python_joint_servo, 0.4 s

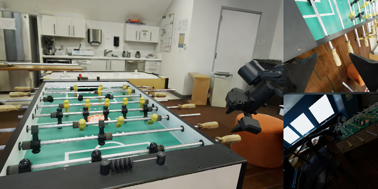R joints -20 97 83 -41 0 -58, 415 -155 199, 53 -20 -82, 47 -74 49, 86. Camera 271 600 456, 59 -77 -25, -78 -62 6
arm.servo_j([-0.351, 1.701, 1.457, -0.723, 0.008, -1.013])
arm.gripper.move(0.086)

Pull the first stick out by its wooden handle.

arm.servo_j([-0.467, 1.868, 1.520, -0.705, 0.022, -1.372])
